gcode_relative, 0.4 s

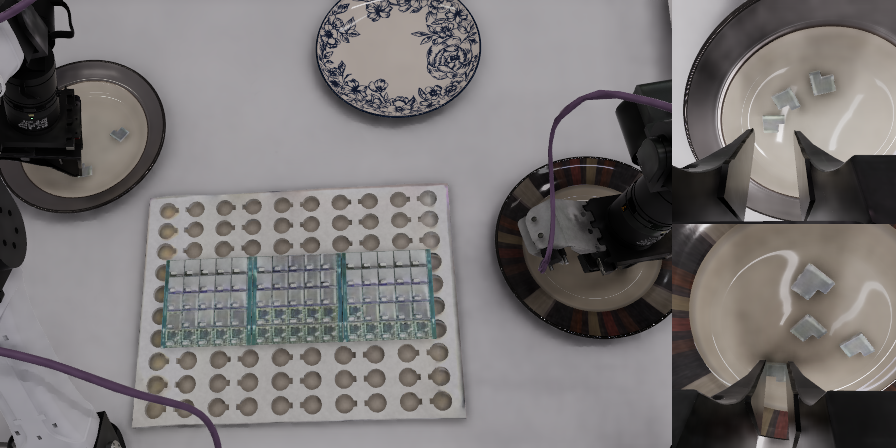R 282 -251 24, -10 21 -97, 96 27 -4, 17. L 399 425 46, -12 34 -93, 98 19 -5, 32. Camera -2 5 854, 36 9 -93, 4 -100 -8

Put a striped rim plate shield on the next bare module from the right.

T1 G91 G1 X5.3 Y1.8 Z17.3 A0.8 B-3.2 C0.2 S12.1
T2 G91 G1 X0.0 Y0.0 Z0.0 A0.0 B0.0 C0.0 S32.6
